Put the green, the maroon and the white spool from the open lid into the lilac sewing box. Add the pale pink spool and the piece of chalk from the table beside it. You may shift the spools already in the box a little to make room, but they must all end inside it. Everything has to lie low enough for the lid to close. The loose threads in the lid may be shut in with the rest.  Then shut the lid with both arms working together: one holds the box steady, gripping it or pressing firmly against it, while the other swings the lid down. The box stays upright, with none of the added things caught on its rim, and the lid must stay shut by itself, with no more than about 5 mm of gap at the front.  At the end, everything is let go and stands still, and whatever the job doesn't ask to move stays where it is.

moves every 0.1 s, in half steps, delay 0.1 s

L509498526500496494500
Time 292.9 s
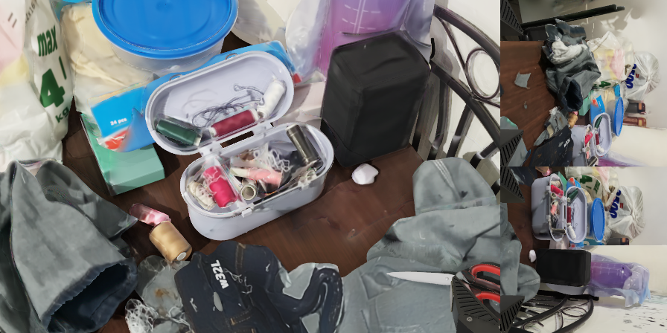C553 R564658346455524586589500546108e628635210 L463668281483530594598501517108e495615147

L518494553499492489500
L531484588503488484488e466568530
L537480609502486480488e459592548
L551478619502488478482
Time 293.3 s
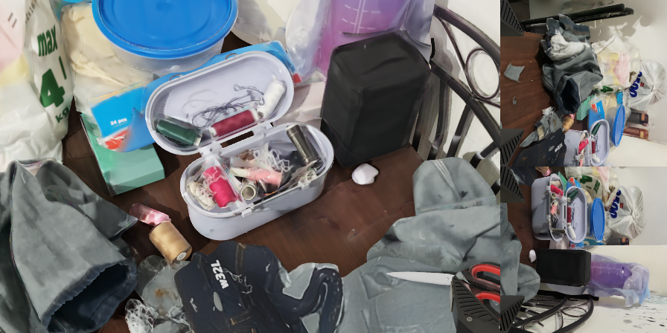C553 R564658346455524586589500546108e628635210 L466669293478534592596493526104e493624153

L550472623505486476487
L547472624505486476485e508614617
L545472625503486476490e504602630
L542476627502486478485
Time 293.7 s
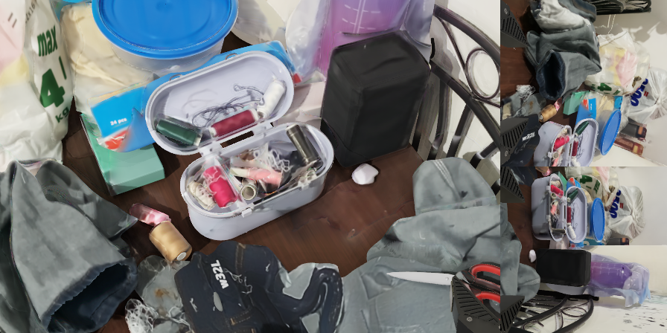C553 R564658346455524586589500546108e628635210 L476666319474539588589475538084e494648176

L540478626501484475489
L534482627498484470484e471558658
L527482629498484472488e446544664
L517482630497482474482
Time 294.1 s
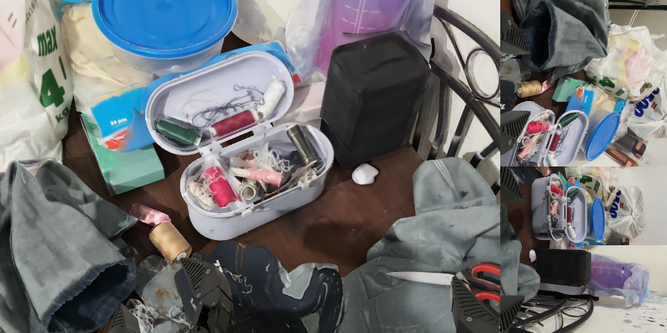C553 R564658346455524586589500546108e628635210 L482664341471546584578460548070e494659203

L517486630494482471487
L510488630491482466482e447482668
L503488632491482466487e444462663
L498490629491482468481
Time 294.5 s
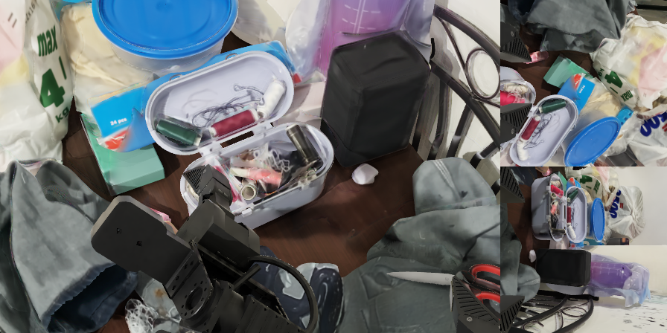C553 R564658346455524586589500546108e628635210 L485663366473558577558446561051e485659236

L499490625487480467487
L498494593475480472481e457408642
L494496565465484477486
L489498536463488485491
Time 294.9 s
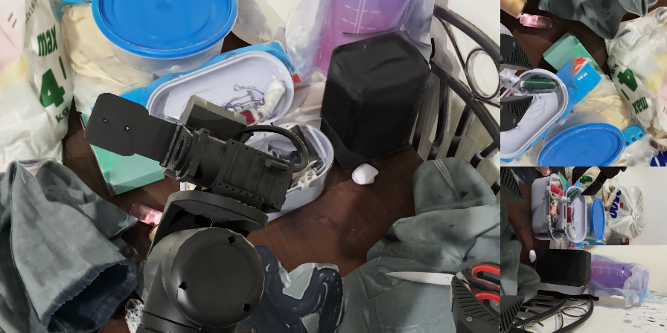C553 R564658346455524586589500546108e628635210 L486664387480575563535446576031e478644264

L491498516464490489500
L494498507480496496500
L492492506
hold
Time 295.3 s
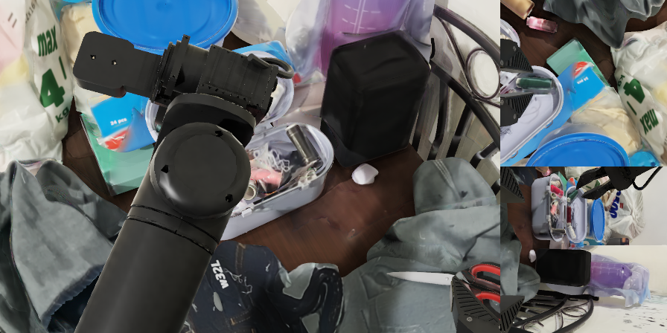C553 R564658346455524586589500546108e628635210 L485664390483587546528459587026e474630277

hold
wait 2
L499518512497504503500
L499536525496508505500
L495538524497506503500
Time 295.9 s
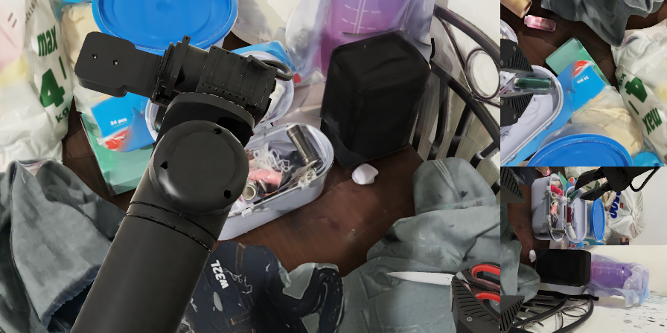C553 R564658346455524586589500546108e628635210 L485667392483587546530460587026e474629278

L495532517
L496522513
L499518512
L500508506
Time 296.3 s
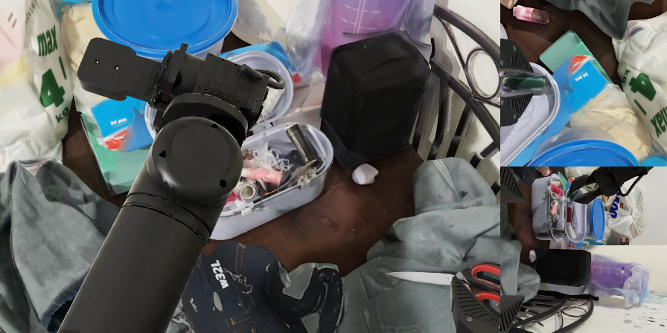C553 R564658346455524586589500546108e628635210 L484673396483588545532461587025e474625280

hold
L502502499500500500486
L502502499500500500486
L501502498500500500489
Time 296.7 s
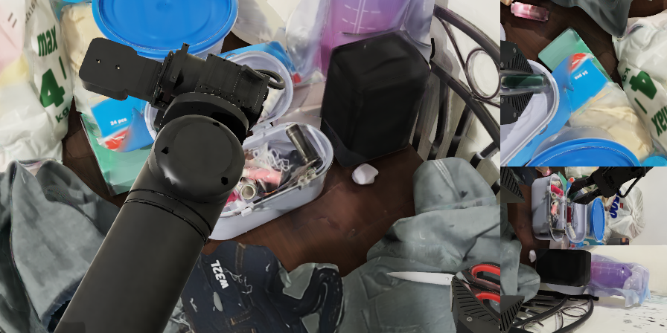C553 R564658346455524586589500546108e628635210 L484673396483587545532461586018e474625281

L501500498500500500494
L500500500500500500494
L500502500500500500494
L501492496500500500504
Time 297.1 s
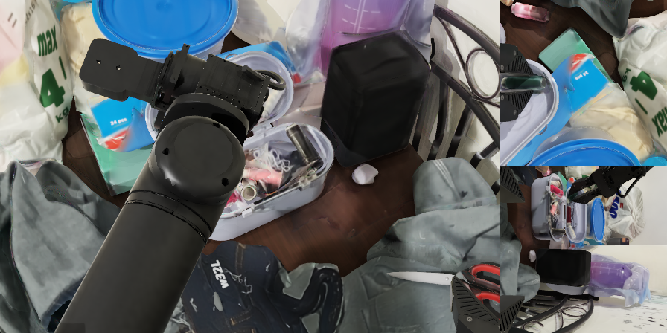C553 R564658346455524586589500546108e628635210 L484673396483587545532461586017e473625281

L504484493
L506468487e471492498
L506456481e463488498
L500466492
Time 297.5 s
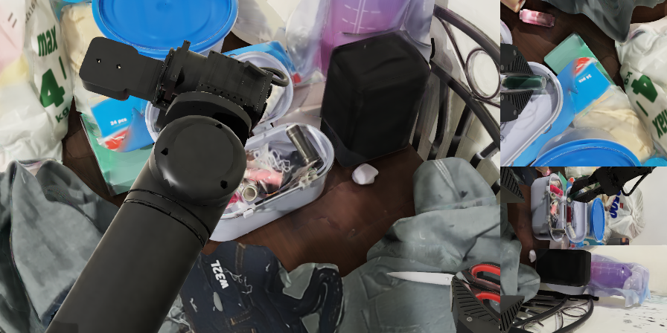C553 R564658346455524586589500546108e628635210 L484669393483588544531462587017e471624281

L506486500
hold
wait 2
L528500496500502492500
L557502491499502483500
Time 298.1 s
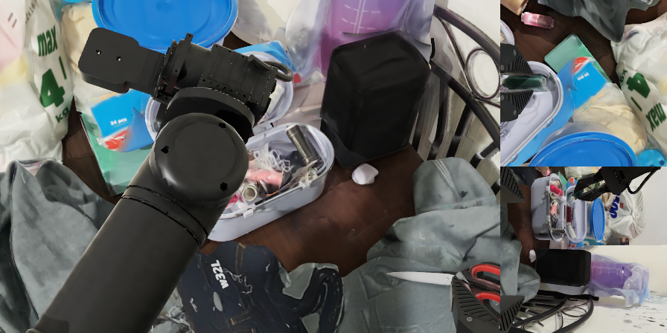C553 R564658346455524586589500546108e628635210 L486667393484588545532461586017e469624280

L593504487500504473500
L615504485499504466500e519508499
L609510484499504468500e515506500
L591510487499504475500
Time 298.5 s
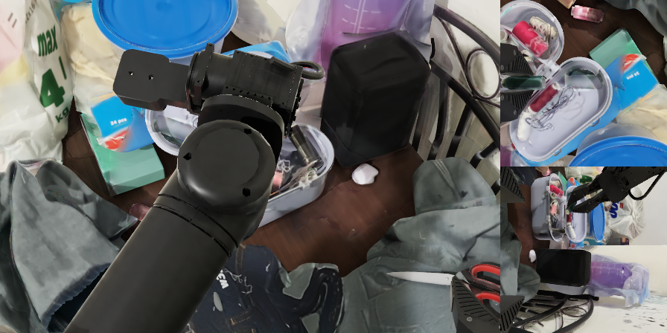C553 R564658346455524586589500546108e628635210 L504669390503590544525457587017e472626280

L554528493500504485500
L521542498
L501540498
L502530499e487492502
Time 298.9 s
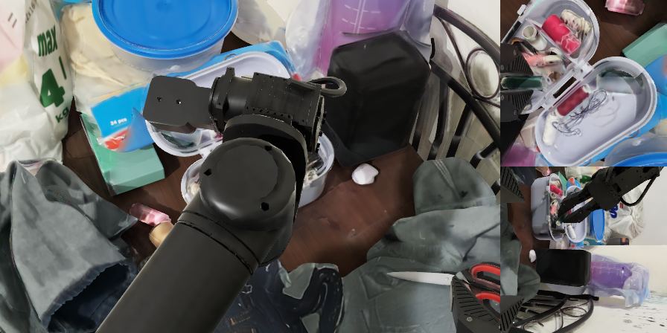C553 R564658346455524586589500546108e628635210 L513676388511589544523455586017e475628279

L504514501501500498514e486486506
L493502502501500502509
L496502499499500502506
L496504499
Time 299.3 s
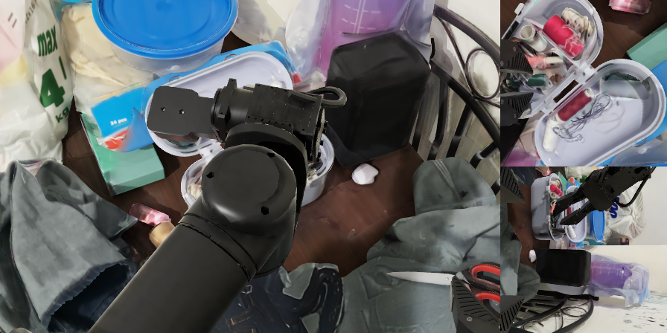C553 R564658346455524586589500546108e628635210 L514677389512589545523454586025e473627279

L496504499
L496504499
L499504498
L499504498
L499504498
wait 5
L497496495
L496490493
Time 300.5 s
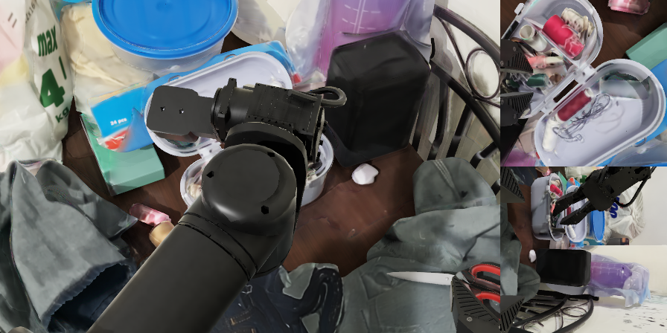C553 R564658346455524586589500546108e628635210 L514677388512589544523455586025e473627280

L497470495
L500454500e478474510
L474448495496502505500e462458516
L442454485491506516500
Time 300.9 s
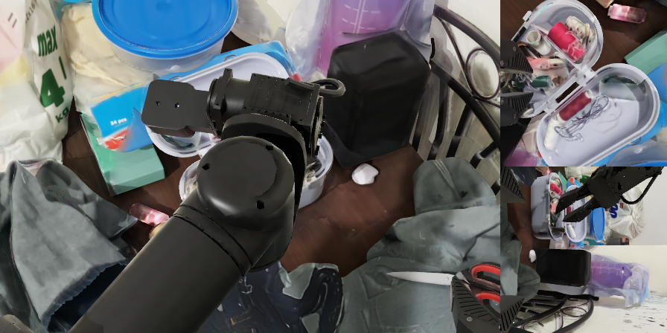C553 R564658346455524586589500546108e628635210 L512671385511591540524458588025e468623280

L410470474483508524500
L400482465478510527500
L390488464477508529500
L390492464477508529500e449448502
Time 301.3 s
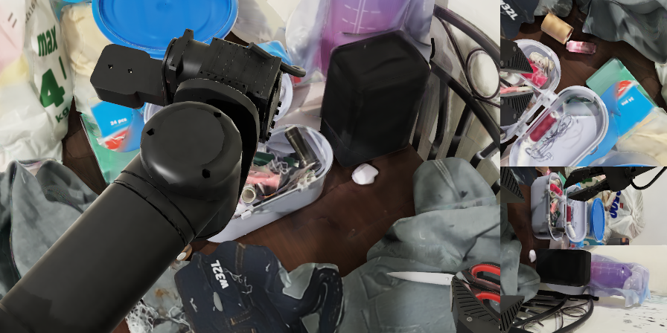C553 R564658346455524586589500546108e628635210 L491669377494597524535479591025e460616281

L413516477484506520500e464458502
L428536491489506518500
L461552499493504508500
L481552509
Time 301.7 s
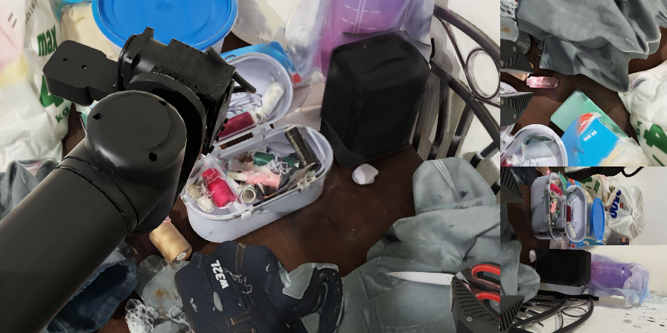C553 R564658346455524586589500546108e628635210 L477674374484598515539493592025e454611281

L500530506
L505508504e503490505
L508494507e498486506
L502492507
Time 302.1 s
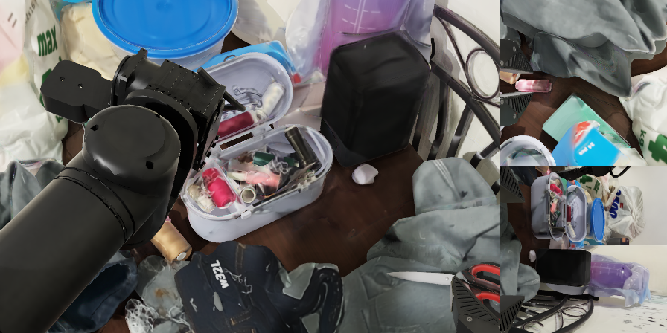C553 R564658346455524586589500546108e628635210 L475680374484598514539494592025e455612281

L503494505
L505494506
L503496503
L503496503
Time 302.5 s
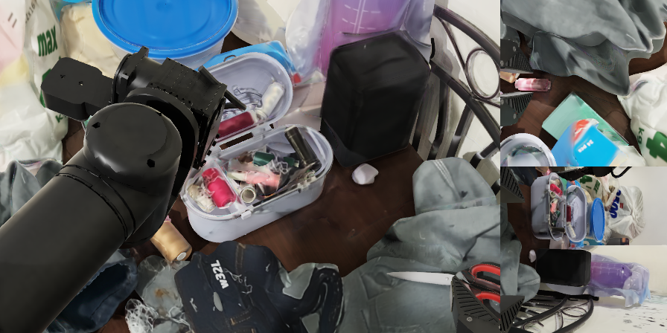C553 R564658346455524586589500546108e628635210 L475680374484598514540493592025e455611281

hold
hold
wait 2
L500522506488502511500
L502542513479506523500
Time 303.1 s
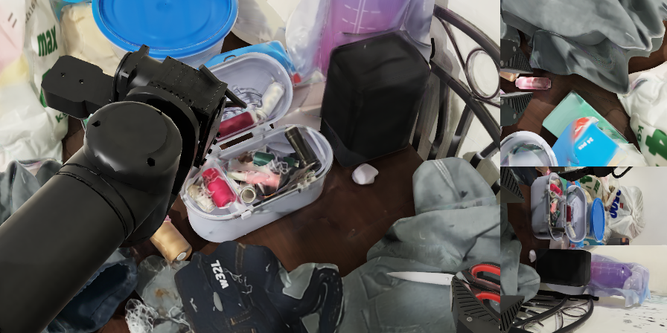C553 R564658346455524586589500546108e628635210 L475680375483598513540495591025e457611282

L500540508485504516500
L484532504493498508500
L481528501
L496524499
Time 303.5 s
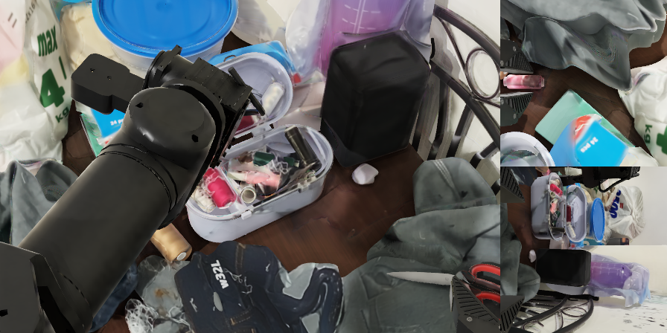C553 R564658346455524586589500546108e628635210 L475687377474596506542506591025e470609287

L496520501e507494504
L498518501e513492506
L494502505
hold
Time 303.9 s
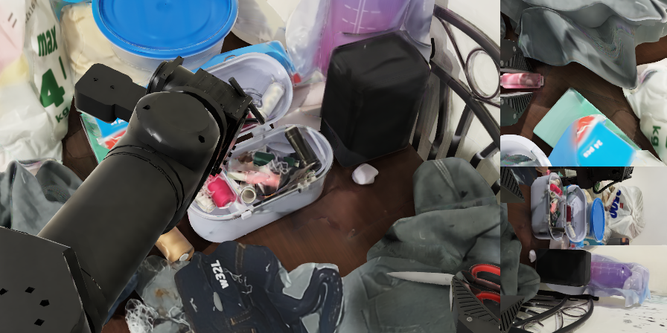C553 R564658346455524586589500546108e628635210 L474691377474596505542506591025e474608288

hold
hold
L502502501500502500486
L502502501500502500486
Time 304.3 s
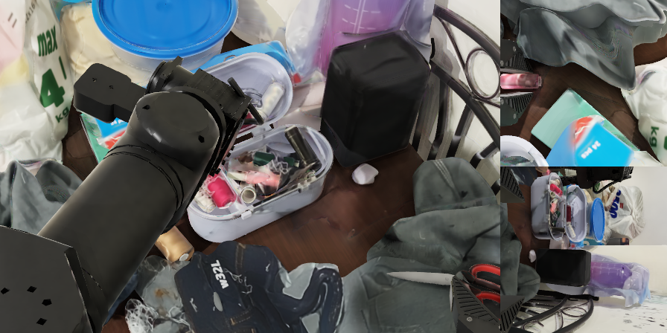C553 R564658346455524586589500546108e628635210 L474691377473596505542507591024e474608288

L500500500500500500489
L500500500500500500493
L500500500500500500493
L500500500500500500493
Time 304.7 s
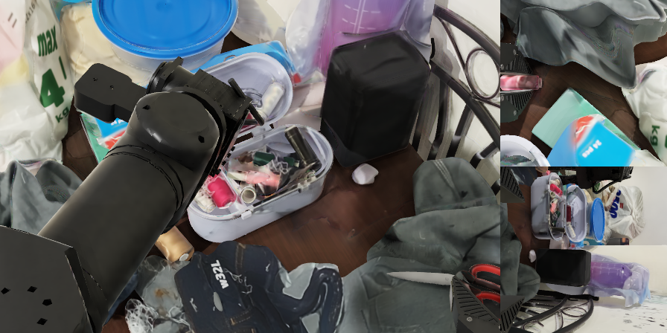C553 R564658346455524586589500546108e628635210 L474691377473596506542507590018e473608288

L500490500
L500478500
L498466499
L498462499
L502450501
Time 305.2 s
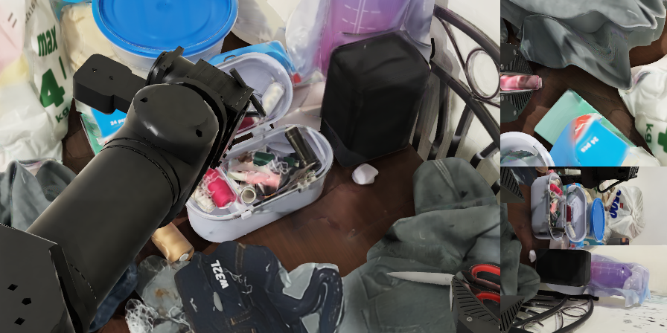C553 R564658346455524586589500546108e628635210 L474687377473596505542507590018e471606288

L502440501
L501440502
L501446502
L499470502e489472503
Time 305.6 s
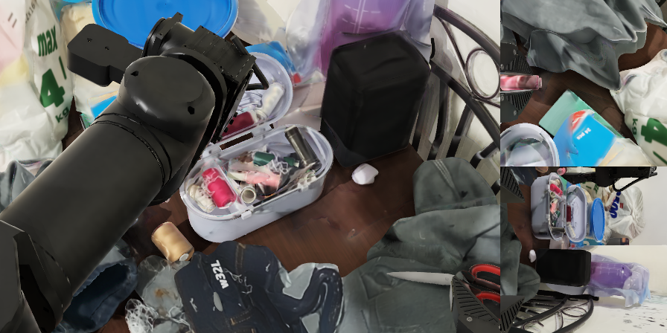C553 R564658346455524586589500546108e628635210 L475676377473596505542507590018e467602288

L498488501e493480502
L489496501
L494500500
L496500501
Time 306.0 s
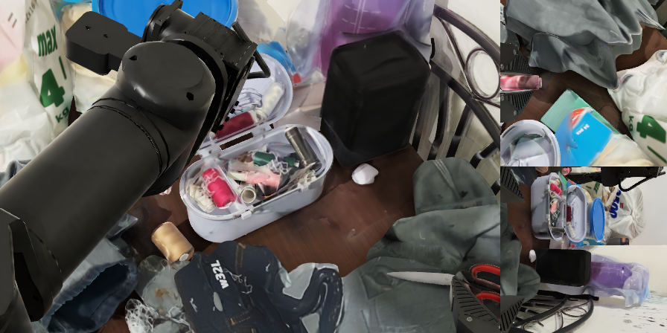C553 R564658346455524586589500546108e628635210 L475673377474596506542506590018e466599289

L496500501
hold
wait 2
L510482501505498497490
L522464502509496496490
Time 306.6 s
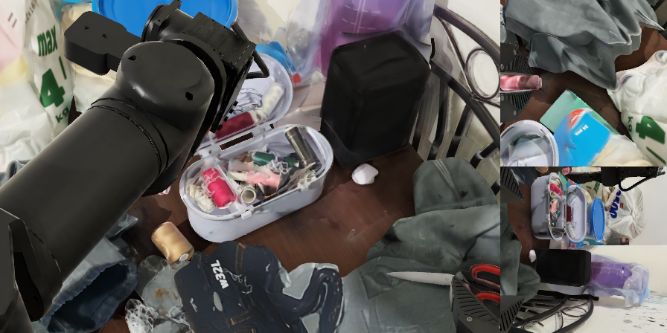C553 R564658346455524586589500546108e628635210 L475672377474596506541505591018e465600288

L572470509526488491490
L613488512539480486490
L638504505540482483490
L639506503540482483490e548534506
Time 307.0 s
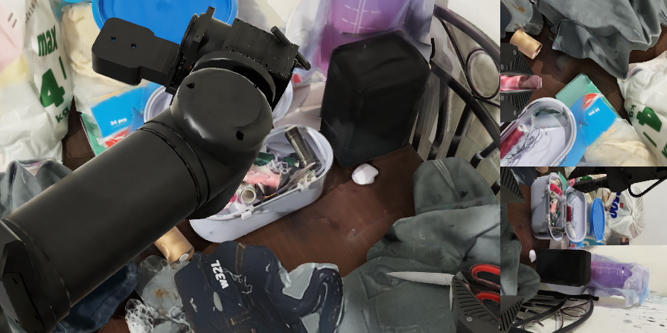C553 R564658346455524586589500546108e628635210 L489668380478594524530483594018e464602288

L599518502529488487490e544526505
L557532496514494496490
L518534497505496497490
L511532497
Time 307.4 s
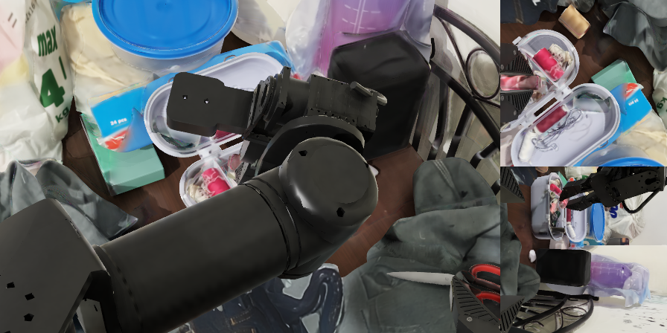C553 R564658346455524586589500546108e628635210 L507672381482590540521464591018e471608288

L501518498500500500514
L502506499500500500508
L504500499500500500506
L505502497
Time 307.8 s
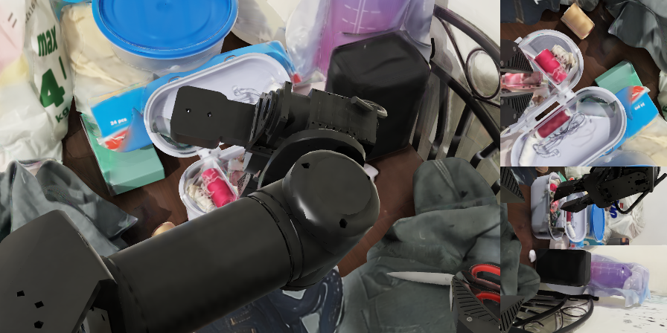C553 R564658346455524586589500546108e628635210 L506674381482590540520464591025e472609288

L505502497
hold
hold
hold
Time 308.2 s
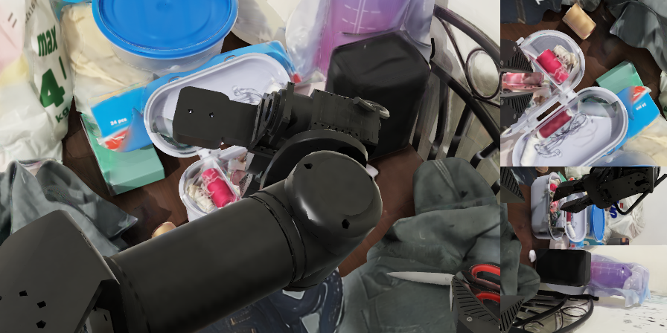C553 R564658346455524586589500546108e628636211 L507674380482590540520464591025e472609288

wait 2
R479498508499498518493 L501492498
R457496519498496537493 L502486494
R444496528499496548486e492536543 L499466496502504501508
R439494530498494551489e497538553 L494454498503506503508
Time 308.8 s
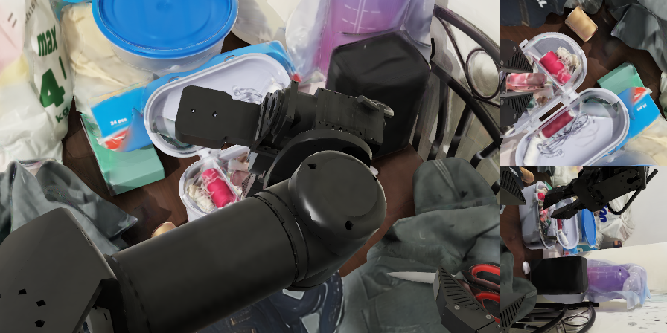C553 R557657349449514585586520548101e624640214 L507672379482590539521465591027e469608287

R430500534496492549482 L484462497508524507506
R425496543494494548486 L477480493513544512500
R415496563485498544477e458554581 L467494486515550515514
R410494582477500537483e459554605 L473494484515550515514
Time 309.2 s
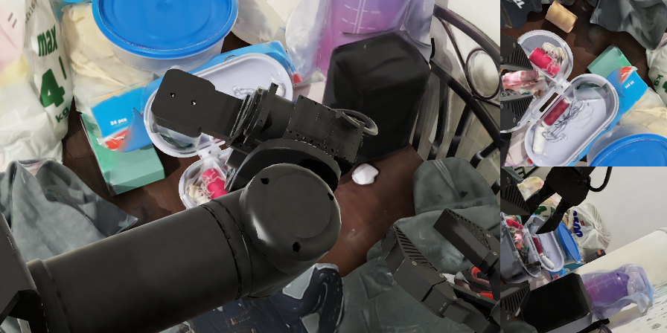C553 R544658356444502583573548548083e618648224 L503667379486586549542460582034e458605284

R408492594468500516477 L473492484515550515511
R419494601461502499485 L473492486515550515500
R438482599461504484483e457524662 L471492485515548515515
R453480597461504476489e460504680 L471492485515548515514
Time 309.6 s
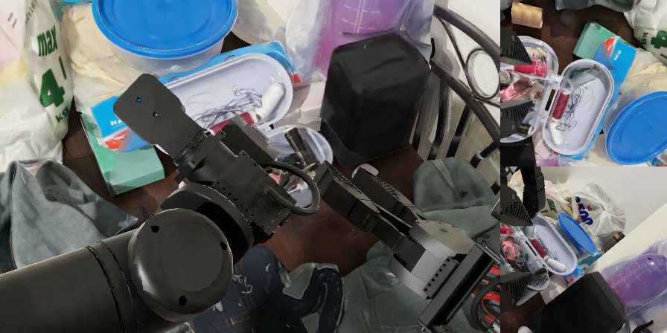C553 R528662373446522581571564529059e608656248 L498665376498579561572459556047e440602275

R457478592465500471481 L471494485515550515510
R459480590465500469486 L470494487515550515500
R463480591465502469490e421436673 L470498487514548517509e459484455
R462480589463502470500e428408669 L472500490514546517509e467488461
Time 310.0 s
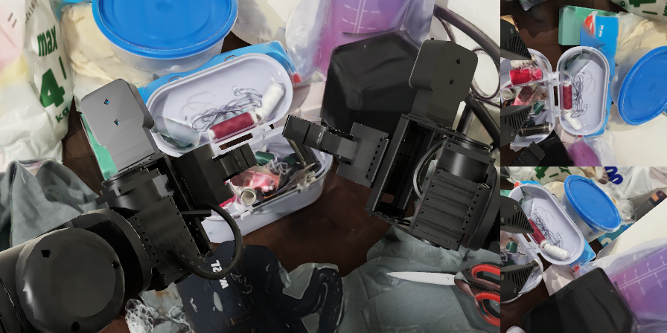C553 R520663392458561568586551507039e593650285 L493664373516572568592465515060e428596265

R467488578462508472487 L478504491515546513515
R470486568461516478488 L479506494515546515511
R472494540462526487491 L481512494512546516516
R483492524467536492500e446412557 L482512497515548515511
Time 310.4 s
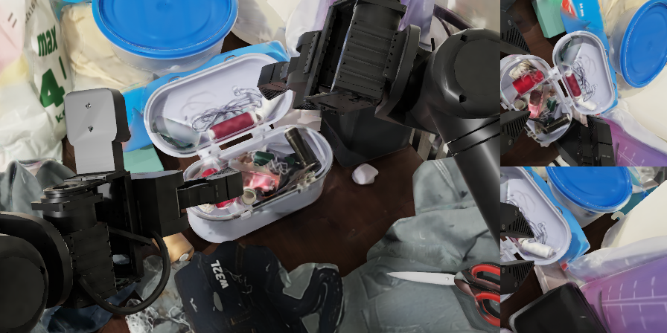C553 R516663404476582552593536488029e579633307 L491665371532567567595473482074e424594260

R489500509470538495500e469426543 L482514497515546515516
R498502508476534495500 L482518497512546516512
R498500506488518497500 L488514499515548515524
R496496501 L488514499515546515519e509516511
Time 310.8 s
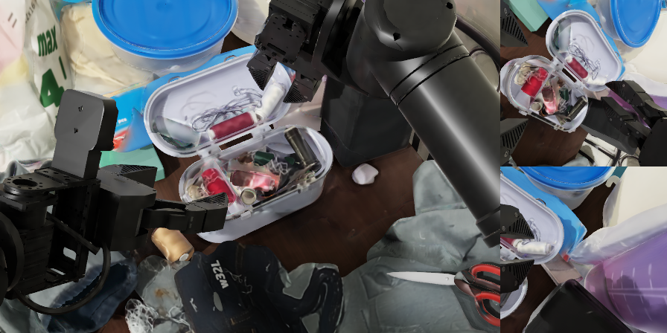C553 R515664406489591539587528459027e571620316 L490668370548564560583487446091e425592261

Re516490511 L486516498513542514514e511520512
Re521492512 L494512500512538510506
R507498506 L495504503507520506500
R501498502 L494504500
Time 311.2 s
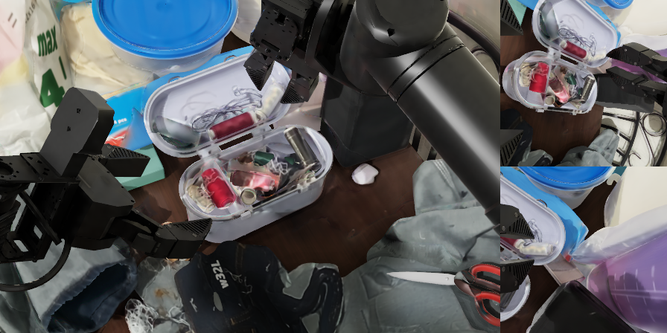C553 R514664406490592539587527458027e573618317 L488671370559564550565500424108e427594264

hold
hold
R504502501
hold
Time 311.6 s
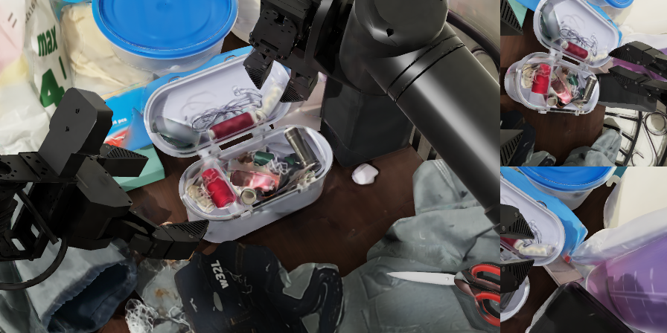C553 R514664406490592539587527459027e573617317 L488671370559564549564500423108e427595264

hold
hold
hold
R497522510498504501500
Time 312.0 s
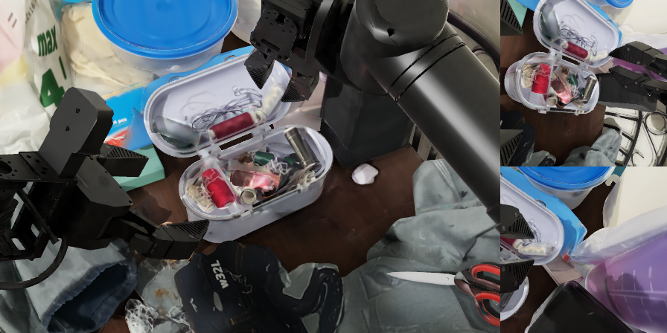C553 R514664406490592539587527458027e573617318 L488671370559564549564500423108e427594264

R494544519497508503500
R493548517498506501500
R494540513
R493526510e493472510
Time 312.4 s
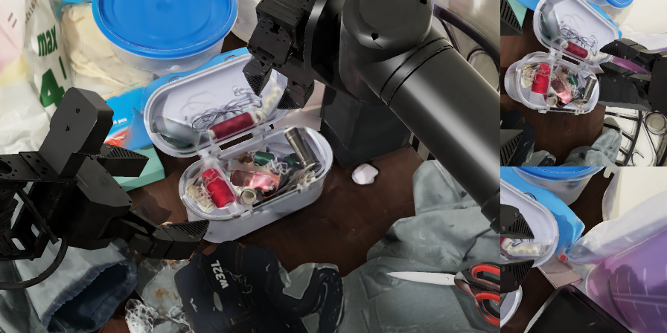C553 R513671409490592538585528455027e571614318 L488671370559564549564500423108e427594264

R491518510e493470510
R503506511
hold
R499500498500500500485
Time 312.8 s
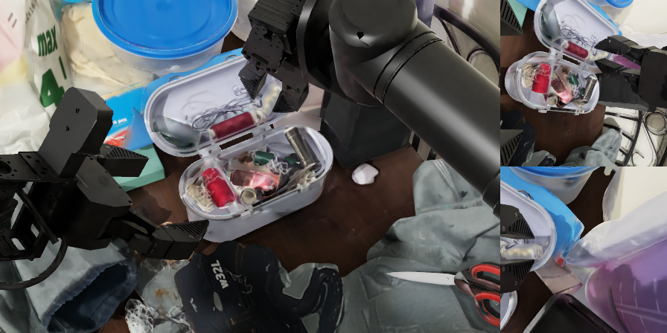C553 R512674411490592538585528455027e569610320 L488671370559564549564500423108e427594264

R499500498500500500485
R499502498500500500488
R501502498500500500493
R501502498500500500493
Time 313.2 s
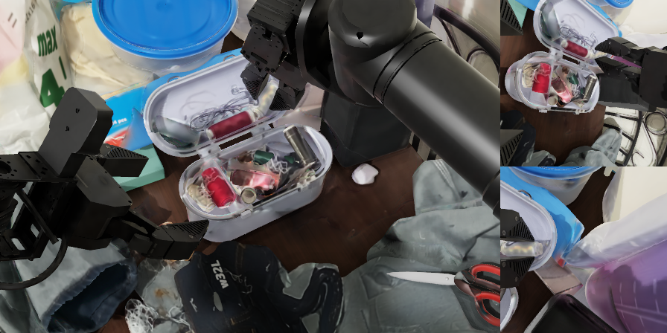C553 R512674411490592538585528455019e569610320 L488671370559564549564500423108e427594264

R500502500500500500493
R501492498
R499482496
R499466489
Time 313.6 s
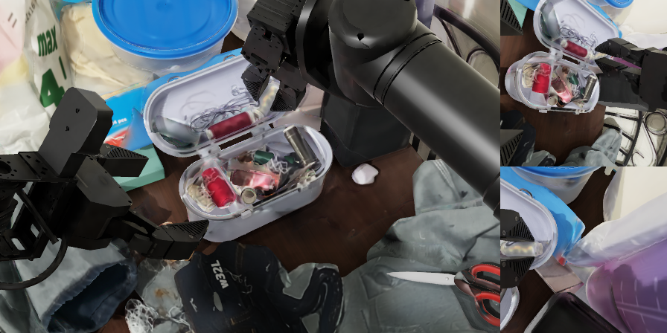C553 R512673411490592538585528455019e570611320 L488671370559564549564500423108e427594264

R503456484
R500470492
R498490499e511496505
Re507494506
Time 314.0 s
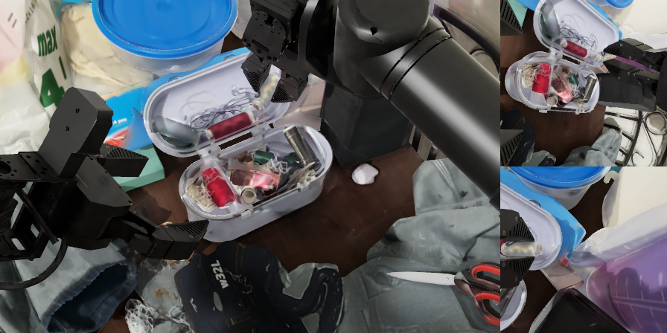C553 R512668408490592538585528455019e572613320 L488671370559564549564500423108e427594264

R503496505
R499494504
R499494504
R498496501
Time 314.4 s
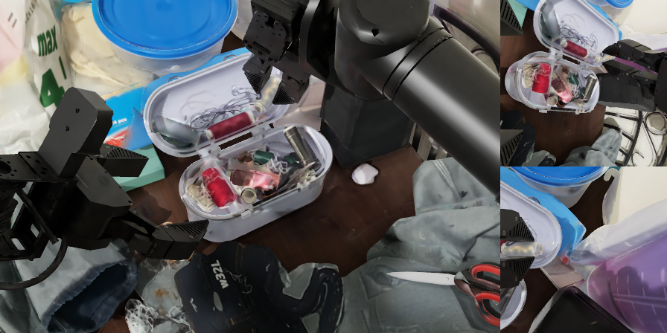C553 R513668408490592538585528455019e573613320 L488671370559564549564500423108e427594264

hold
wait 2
R492502479496514505490
R483504458492530512490
R472512438489536516490
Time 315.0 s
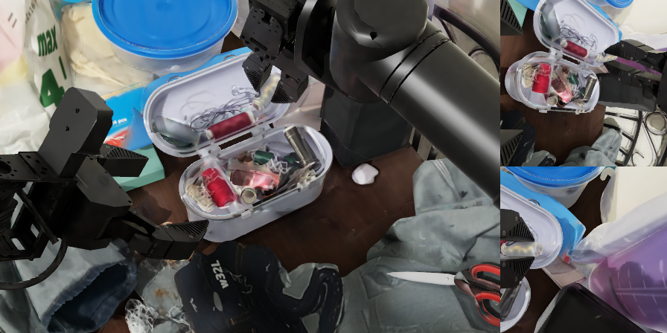C553 R512667406491592538580530448019e573615319 L488671370559564549564500423108e427594264

R470514431489540518490
R469516433491540518490e493534475
R469518433491540518490e493526479
R486530461496522507490
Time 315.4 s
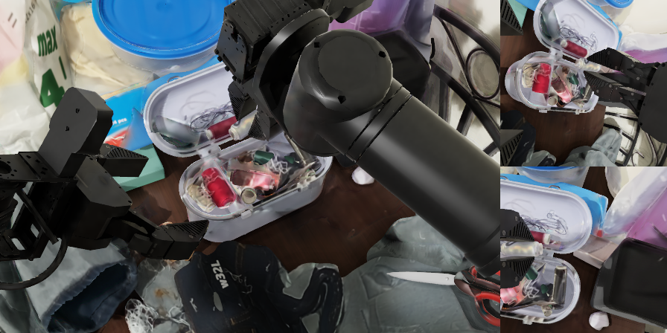C553 R506668394489593534557534425019e570623313 L488671370559564549564500423108e427594264

R491542481498506501490
R502540494
R502532494
R501520496498500499514e512496508
